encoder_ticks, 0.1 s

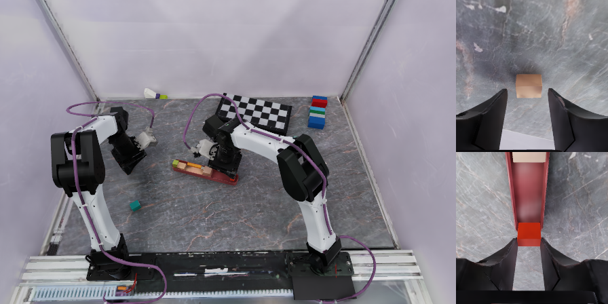R joints 42 120 96 -57 -2 -30, 309 -41 60, 8 13 -99, 95 -30 3, 29. L joints 5 116 81 -53 4 59, 362 356 26, 5 -7 -100, -81 -59 0, 49. Camera -189 -17 906, 57 -1 -82, -2 -100 0
2526,3416,3136,1397,2025,1702,29,2104,3373,2974,1451,2088,2718,49

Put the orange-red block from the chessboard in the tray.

2527,3425,3141,1390,2026,1702,19,2104,3373,2974,1451,2089,2718,49
